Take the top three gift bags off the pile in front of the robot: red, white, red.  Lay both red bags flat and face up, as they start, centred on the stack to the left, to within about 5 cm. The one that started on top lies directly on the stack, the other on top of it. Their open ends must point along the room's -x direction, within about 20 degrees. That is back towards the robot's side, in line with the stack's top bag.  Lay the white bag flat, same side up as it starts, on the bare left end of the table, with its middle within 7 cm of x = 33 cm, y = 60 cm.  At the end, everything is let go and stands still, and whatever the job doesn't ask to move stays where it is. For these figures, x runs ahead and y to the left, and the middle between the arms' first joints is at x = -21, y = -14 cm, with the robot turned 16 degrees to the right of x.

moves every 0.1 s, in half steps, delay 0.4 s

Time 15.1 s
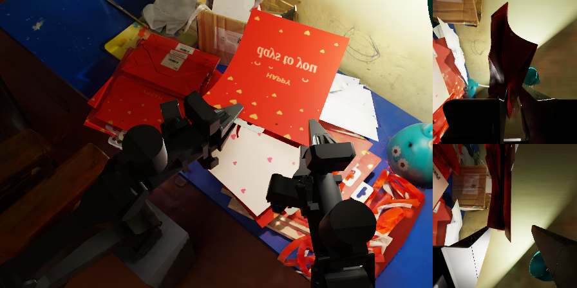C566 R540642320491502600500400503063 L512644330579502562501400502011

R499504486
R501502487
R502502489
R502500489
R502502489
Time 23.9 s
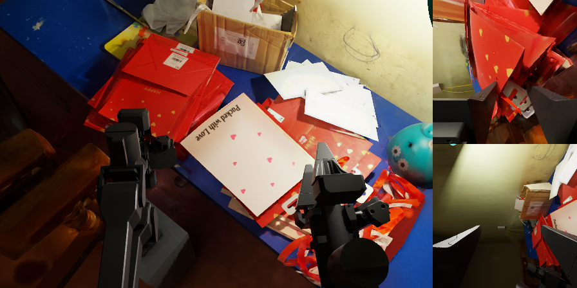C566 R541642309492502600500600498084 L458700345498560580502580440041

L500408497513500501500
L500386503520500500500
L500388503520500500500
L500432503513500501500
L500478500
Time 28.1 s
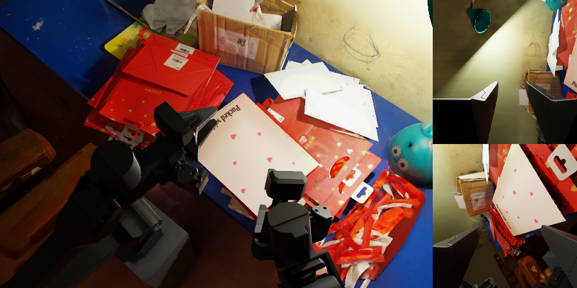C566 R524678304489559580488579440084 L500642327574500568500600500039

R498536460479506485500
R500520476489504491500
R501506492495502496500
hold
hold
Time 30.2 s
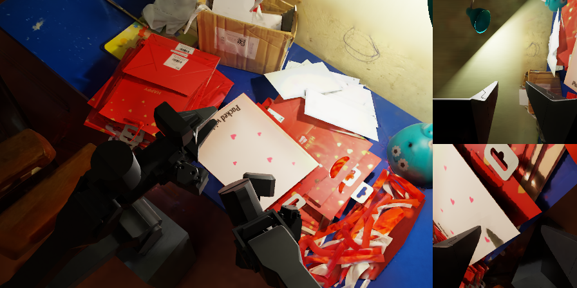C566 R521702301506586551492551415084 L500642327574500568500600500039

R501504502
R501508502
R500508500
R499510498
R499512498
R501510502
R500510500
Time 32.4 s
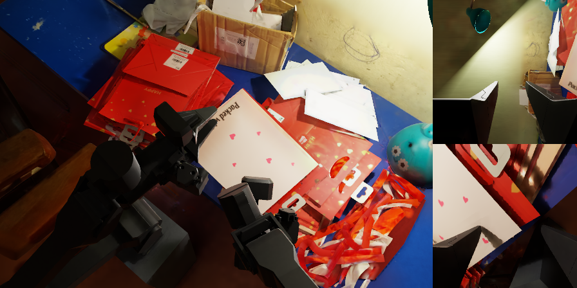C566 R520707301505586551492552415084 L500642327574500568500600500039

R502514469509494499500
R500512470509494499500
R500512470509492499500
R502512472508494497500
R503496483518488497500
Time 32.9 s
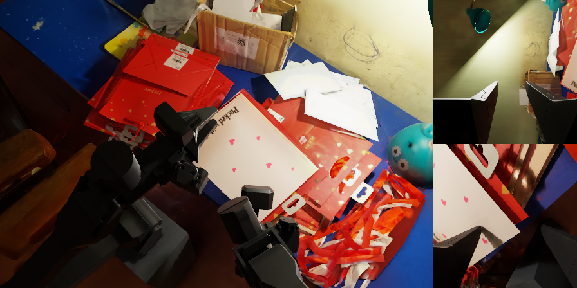C566 R520708298504582557494557418084 L500642327574500568500600500039

R505482494526482496500
R502482503534478495485
R499486508536478496485
R497490507535480497482
R498492504534480495487
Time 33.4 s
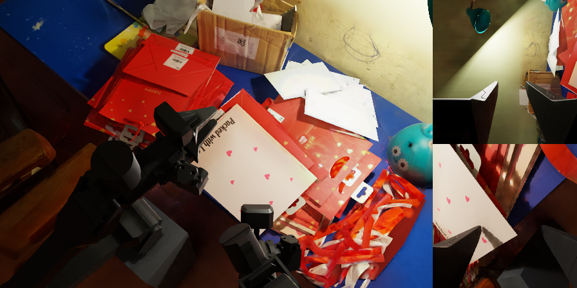C566 R521709292501575566501566425084 L500642327574500568500600500039

R495492504534478495480
R494494502535478494494
R496482501526488498479
R497472500520496503492
R500454503519500506482
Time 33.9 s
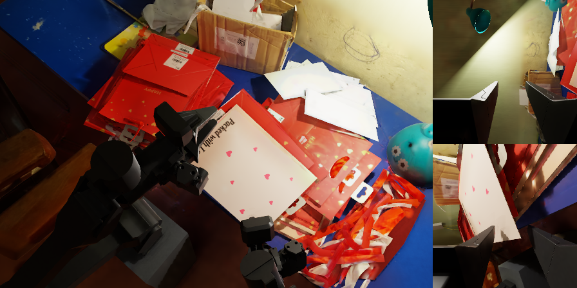C566 R520706294489552584516585449046 L500642327574500568500600500039

R500438503526500506491
R498410504530500508482
R498398501530500508486
R501436502518500504492
R500478500506500501493
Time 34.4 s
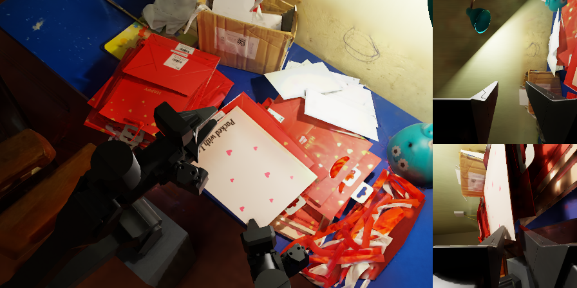C566 R520698294482532593518594471016 L500642327574500568500600500039

R500498500500500500493
R500498500500500500493
hold
hold
R504466522504504505493
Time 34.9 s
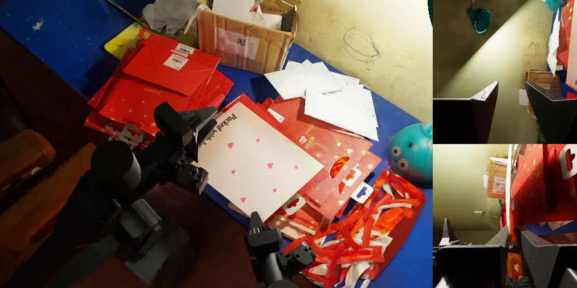C566 R519684295481517597515598485008 L500642327574500568500600500039

R509432543509506509493
R513418552510506510493
R515418551510506510493
R515418551510506510493
R513420552510506510493
R510420547507506510493
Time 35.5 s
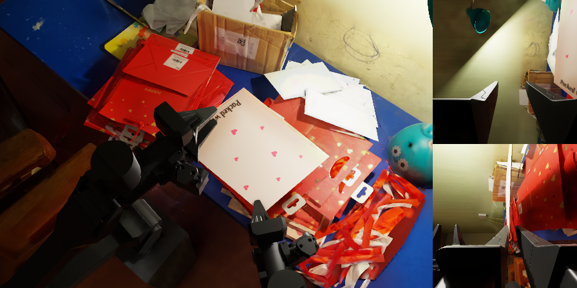C566 R521676300483513598511599489008 L500642327574500568500600500039

R511420542506506508493
R507414527505502506493
R506410515
R501446504
R498482501
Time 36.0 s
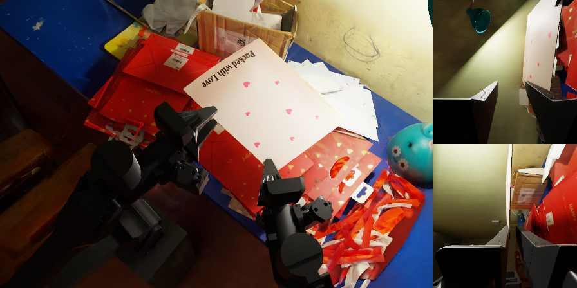C566 R524655313488504599502600496007 L500642327574500568500600500039

R500504500
hold
hold
hold
hold
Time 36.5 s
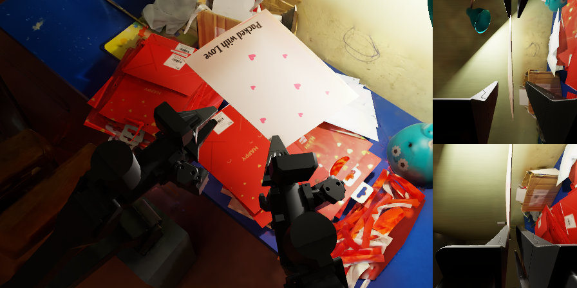C566 R525642316488502599500600498007 L500642327574500568500600500039

L507500507500500500506
L516504515498500501506
L519506519
L517506517
L516506515
L513506515
L511504512
L511506512
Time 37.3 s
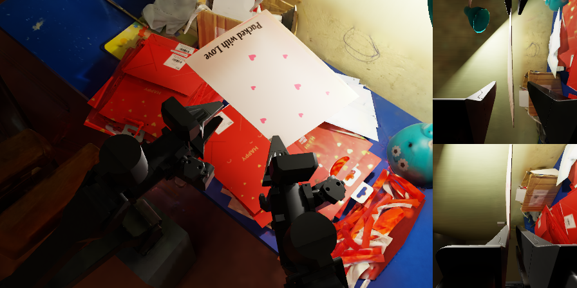C566 R525642316489502599500600498007 L503642329574501567500600500045

L511504509
L510504510
L507504507
L507504507
L507504507
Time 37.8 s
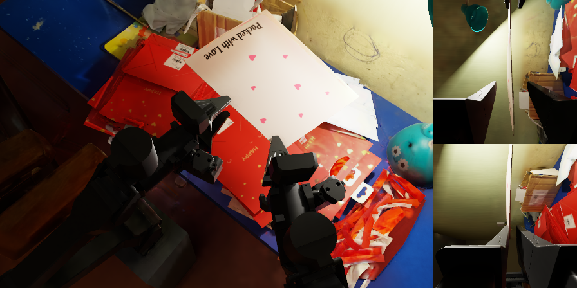C566 R525642316489502599500600498007 L506643332574501568500600499045

L507502507
L506504508
L506502505
L506504505500500500478
L507502507500500500478
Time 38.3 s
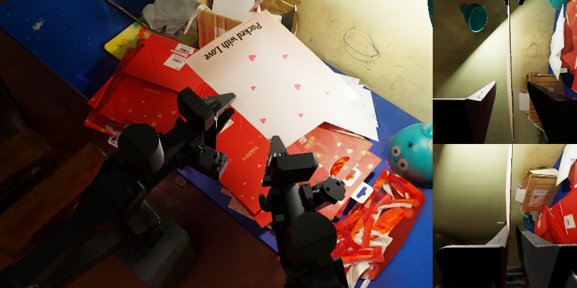C566 R525642316488502599500600497007 L508643334574501567500600499045

L506502508500500500490
L507504507500500500510
L506500505
L506502505
L502502503498500501475
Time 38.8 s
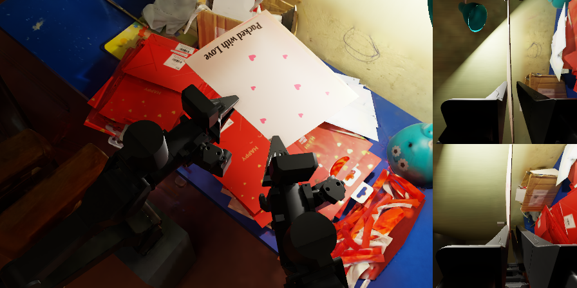C566 R525642316488502599500600497007 L509644335574500568500600500020

L501500502500500500475
L500500500500500500490
L500504500498500501492
L500502500500500500492
L500502500500500500492
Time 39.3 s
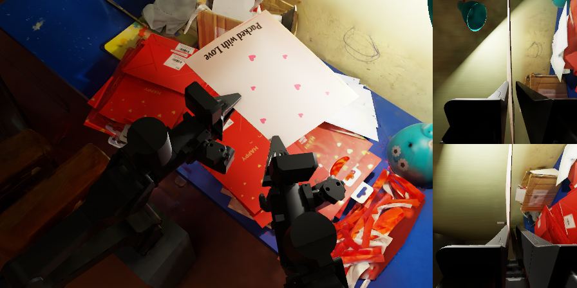C566 R525642316488503599500600497007 L510644337574500568500600500009

hold
hold
hold
hold
hold
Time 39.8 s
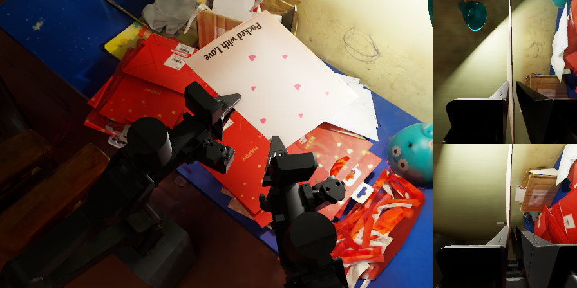C566 R525642316488503599500600497007 L510644337574500568500600499008

R500498500500502500533
R502502499500502500533
R499500498500500500528
R499504498500500500506
hold
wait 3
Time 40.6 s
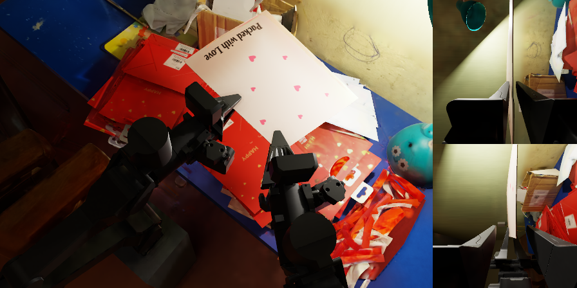C566 R525642316489502599500600498041 L511644337574501568500600499008

L496500505500496500492
L485500521500488500492
L467502539500478500492
L447504556500470500492
L429508566498462501492
L412508569500456500492
L398510567500450500492
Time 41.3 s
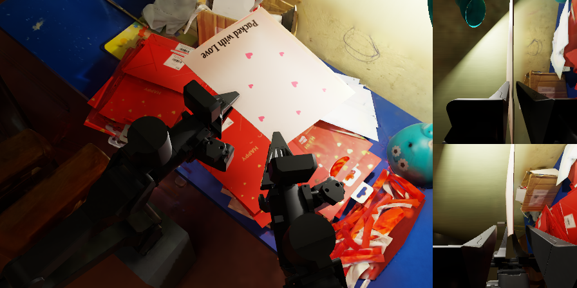C566 R525642316489502599500600498040 L509644339570500571500600499008

L385510564500448500492
L380510553498448501492
L375510539500448500492
L383510526500454500492
L393510516500458500492
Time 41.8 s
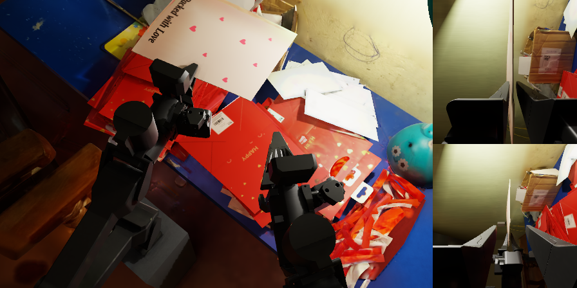C566 R525642316489502599500600498040 L488646356539501592500600499008

L409508507500464500492
L431506501500474500492
L457506499498484501492
L483502500500494500492
hold
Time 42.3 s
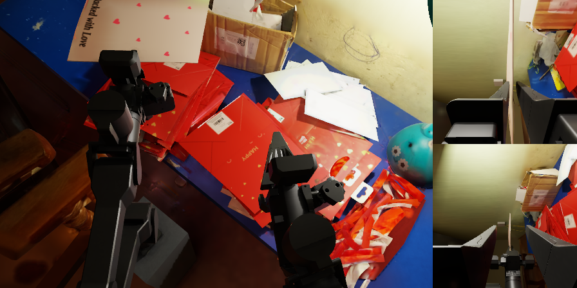C566 R525642316489502599500600498040 L459649364499503600500600497008

hold
hold
hold
L500500503
L496498508497498500492
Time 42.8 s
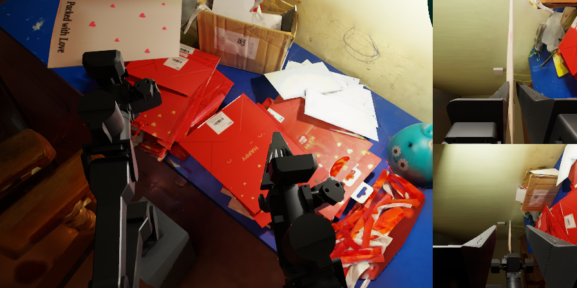C566 R525642316489502599500600498040 L451650364489503599500600497008

L492490516496496498492
L483482525496494498492
L477482536496492498492
L471482546493490497492
L468482555492488496492
L460484564492486496492
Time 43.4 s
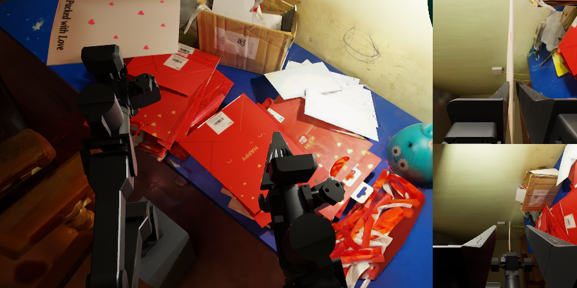C566 R525642316489502599500600498040 L450649367488505599501600495008

L456490572492486496492
L450496581489484495492
L446504589489484495492
L439514594489482495492
L436526596489482495492
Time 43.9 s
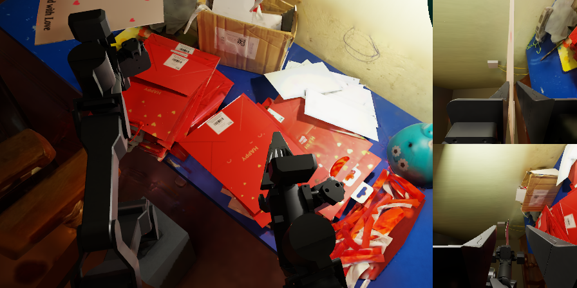C566 R525642316489502599500600498040 L442646380479512597504599489008

L435536597489482495492
L431550595489484495492
L428560592489484495492
L430570588489482495492
L431578582490482497492
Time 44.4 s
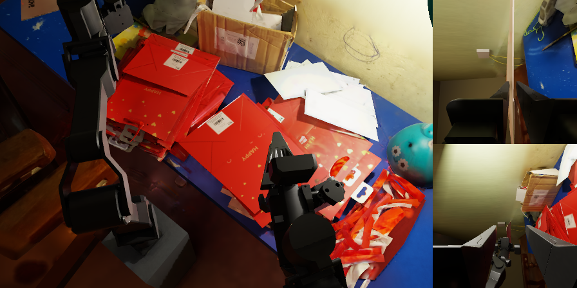C566 R525642316489502599500600498040 L428650403466523591510597480008

L432586574490484497492
L435586564490486497492
L443586554490486497492
L449584545493488497492
L454576536494490499492
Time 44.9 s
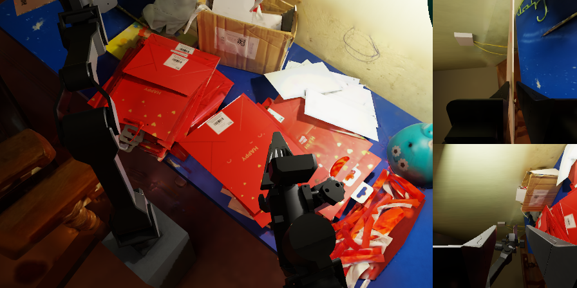C566 R525642316489502599500600498040 L411669425454533583517594472008

L460568527494490499492
L467556519496492498492
L475542513497494500492
L486524508
L495506504
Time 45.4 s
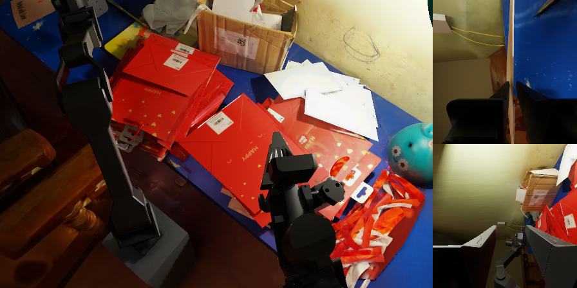C566 R525642316489502599500600498040 L398691436446540575522592467008

hold
hold
hold
hold
hold
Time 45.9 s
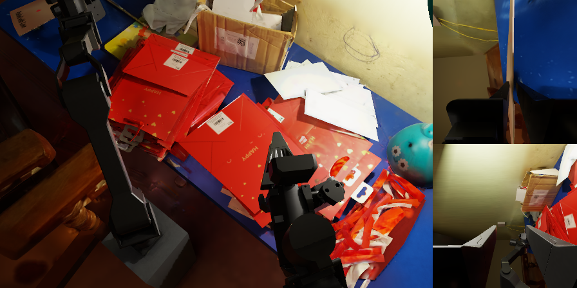C566 R525642316489502599500600498040 L394698438444541572524591466008

hold
L500512500498498497514
L503524500494500495500
L500530497493500493500
L503532498493500493487
L500532497493500493490
L503522498495500496500
L505524496491500494504
L505532494487500489500
L504530492487500489500
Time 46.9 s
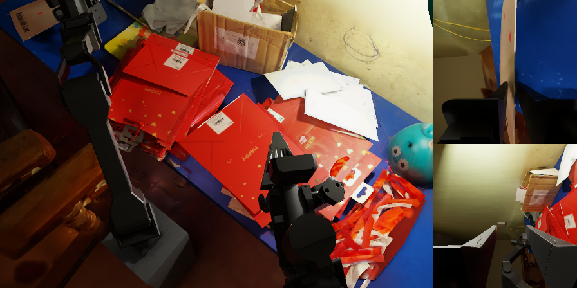C566 R525642316489502599500600498040 L394704437446547569528588462012

L506530491485500486505
L507530490480500482500
L506526491481500484500
L507526493479500485500
L509532491477500482500
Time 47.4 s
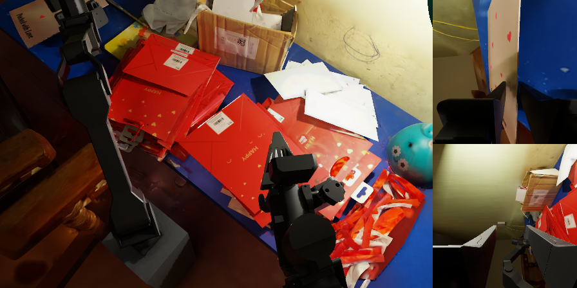C566 R525642316489502599500600498040 L395709436449556565533583455018

L506526491480500482500
L511516485487500489515
L516506478495500496515
L520502476498500497509
L521504475
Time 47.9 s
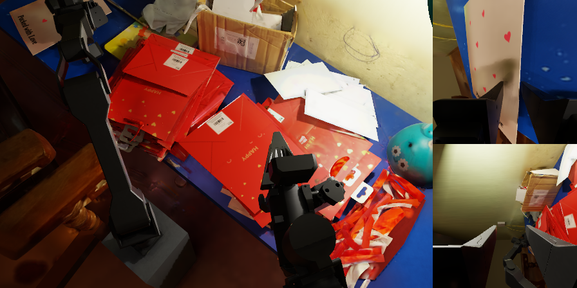C566 R525642316489502599500600498040 L397715434457573553544568442024

L521500475496500498500
L520498476496500498500
L516464481504500502500
L513430483511500509500
L512410486517500513500
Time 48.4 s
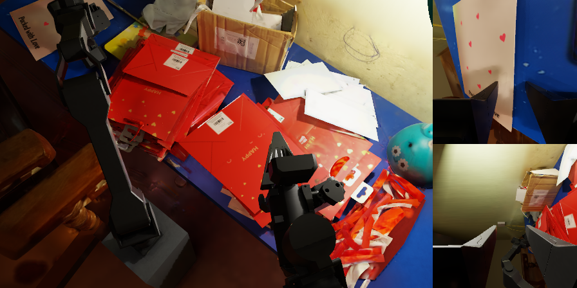C566 R525642316489502599500600498040 L400715429460577550547564439039

L512412486517500513500
L507452490525474484500
L500484497539448455500
L500502500547434439500
L503502500546434441500
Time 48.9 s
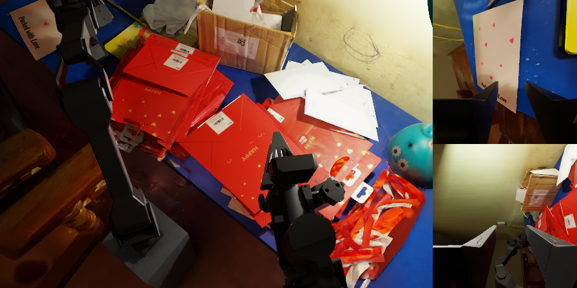C566 R525642316489502599500600498040 L404701425456571555543571444039

L502502499546436441500
L500502500545436440500
L500502500545436440500
L500502500546434441500
L500502500529460464500
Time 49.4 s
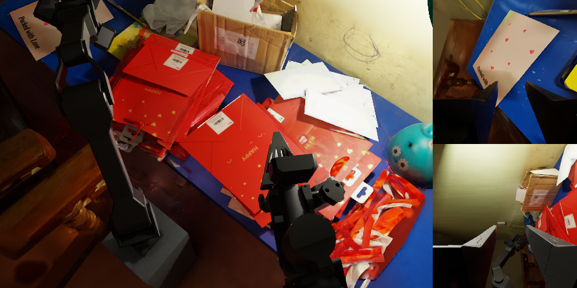C566 R525642316489502599500600498040 L405697424455569557582557497039

L499502498509486489500
hold
hold
L503504500
hold
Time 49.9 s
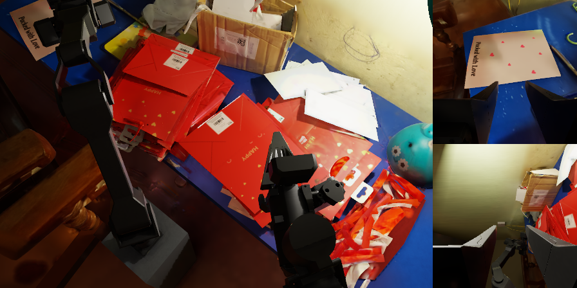C566 R525642316489502599500600498040 L405697424455569557585513552039

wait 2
L504496499502500499500
L520484500505502496500
L540468501510502493500
L563452501513504491500
L579436497519506489500
L596426489521508485500
L610416482523508481500
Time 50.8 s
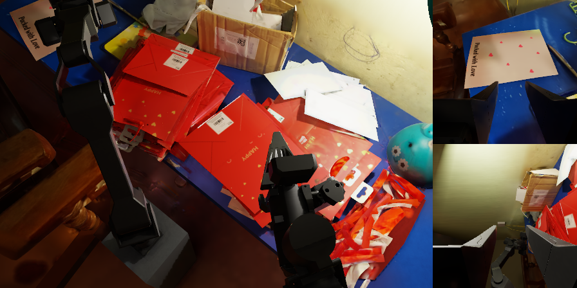C566 R525642316489502599500600498040 L407695424456569558585512551039

L622408471525508477500
L634408457527512473500
L638408442528514467500
L639410426526516464500
L636416411525518462500
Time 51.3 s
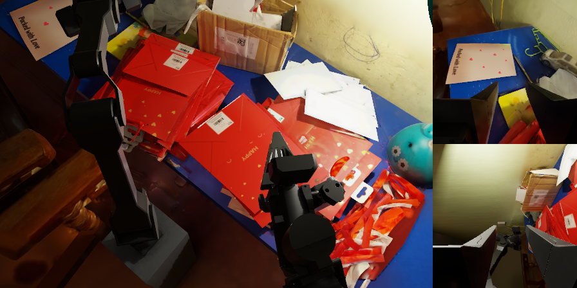C566 R525642316489502599500600498040 L430677422468563571588492547039

L630424396524518458500
L621432385521520455500
L611438377518522453500
L599452371515526452500
L586460366512526452500
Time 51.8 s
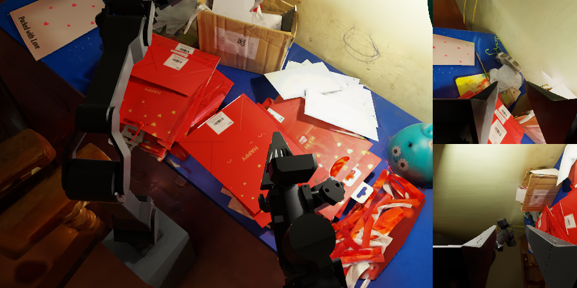C566 R525642316489502599500600498040 L464654405494550586585458531039

L573472365506528451500
L561482369505530452500
L548492376500528453500
L539502383498528457500
L528506393495528459500
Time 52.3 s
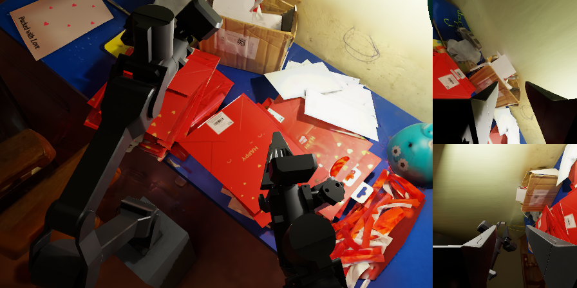C566 R525642316489502599500600498040 L490640373529534590564423508039

L519512404495528462500
L514514413493528466500
L512516425492526469500
L509516437491522474500
L507514448492520479500
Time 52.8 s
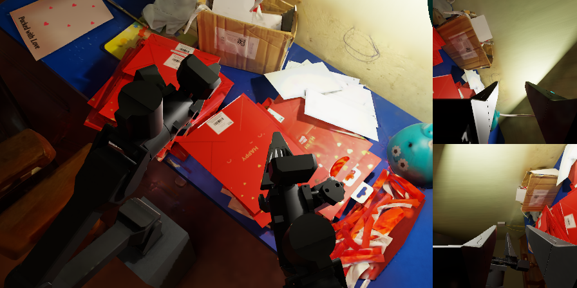C566 R525642316489502599500600498040 L500639343559517579531405498039

L503510460494516482500
L503512473495512489500
L501506484497506492500
L501502494
hold
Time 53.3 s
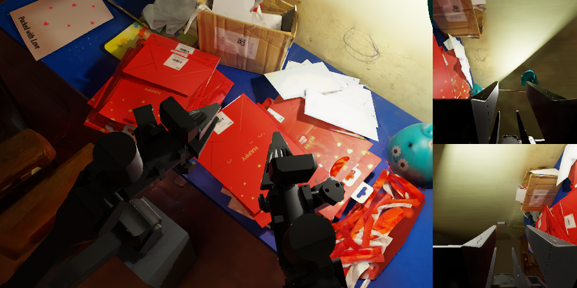C566 R525642316489502599500600498040 L502640326576504565505400499039

hold
hold
hold
R497514500499498498500
R492552496494496495500
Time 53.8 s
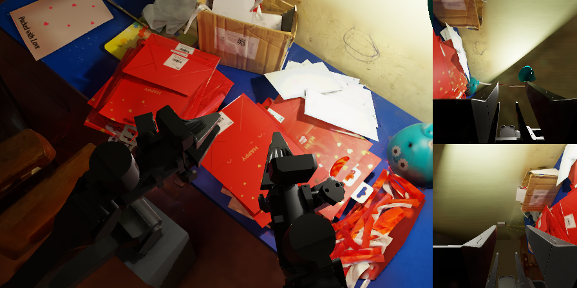C566 R525642316489502599500600498040 L502642323578501562501400501039

R483598487487492492500
R478636474483490490500
R482656459481488487500
R488660442478486486500
R494650430478486486500
R501628427482488489500
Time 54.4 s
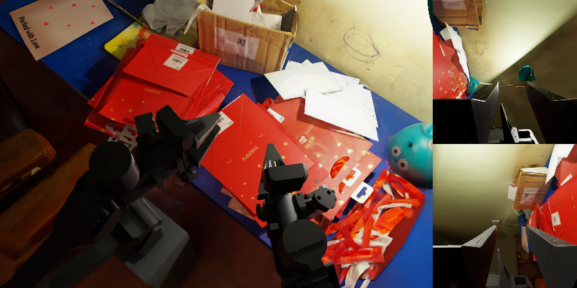C566 R523655314486508599503600492040 L502642323578501562501400501039

R504596438487490489500
R502556459491494494500
R503524483
R500506497
hold
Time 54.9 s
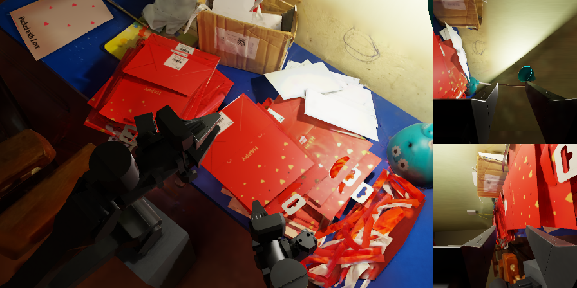C566 R521691298477526594515596476040 L502642323578501562501400501039

hold
hold
hold
hold
R500508507
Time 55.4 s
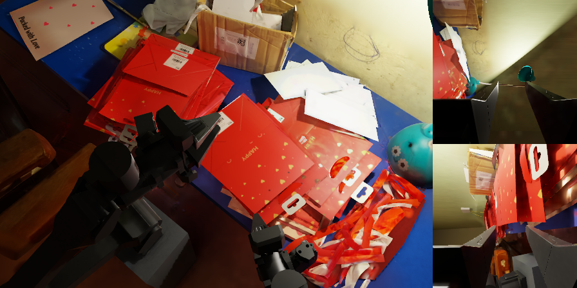C566 R522696295476530593517595474040 L502641323578501562501400501039

R497516517500498500500
R498520521
R499516516502496499500
R496510518
R493504525
R491502529
R491502529
R494502519
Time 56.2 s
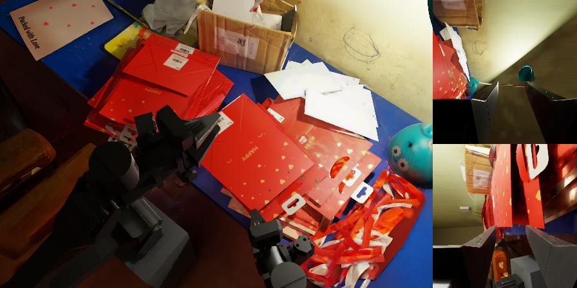C566 R521699298475530592518595474040 L502641323578501562501400501039

R497502512
R497502510
R501502504500500500470
R505500496500500500470
R512484486504500502482
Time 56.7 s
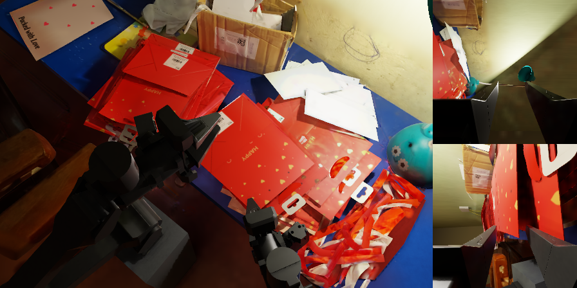C566 R519700304474530592518595474040 L502641323578501562501400501039

R514468482507500503500
R521450478506500501490
R526438474506500501492
R517460483503500500493
R506488495500500500494
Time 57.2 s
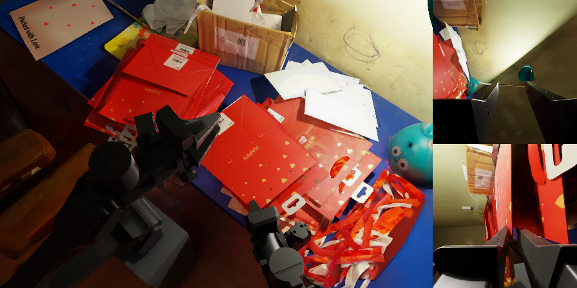C566 R520697304474527593516596477009 L502641323578501562501400501039

R500498500500500500494
hold
hold
R512462516505508504494
R524426530509514506494
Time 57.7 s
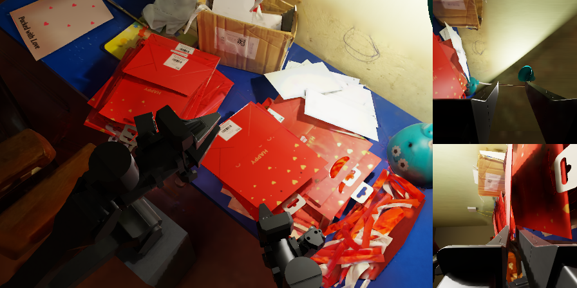C566 R524689300474524593516597479006 L502641323578501562501400501039

R531408539512518506494
R530408538513518508494
R531406536511518509494
R531406536511518509494
R531406536511518509494
R533406538513518508494
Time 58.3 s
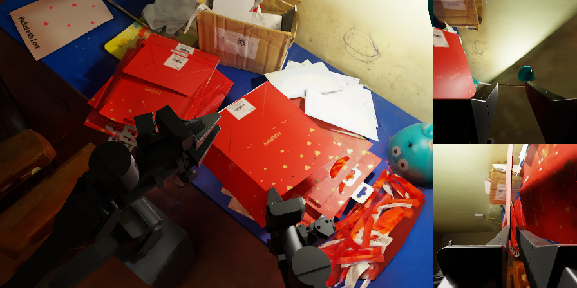C566 R528675306482518597511598484006 L502641323578501562501400501039

R531410539512516506494
R530408538513516508494
R518444521508510460494
R507480507501504413494
R501502502496500386494
